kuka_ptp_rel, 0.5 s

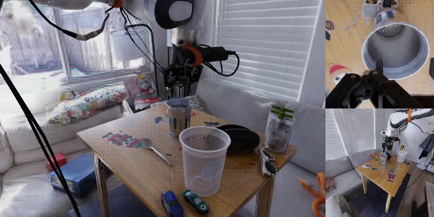R joints 3 13 -8 -88 15 104 -77, 652 3 165, 8 21 -97, -94 35 0, 59. Camera 133 -449 392, 65 66 -38, 71 -71 -3

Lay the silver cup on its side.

PTP_REL {A1 -0.01, A2 0.17, A3 0.11, A4 0.00, A5 0.00, A6 0.19, A7 0.07}
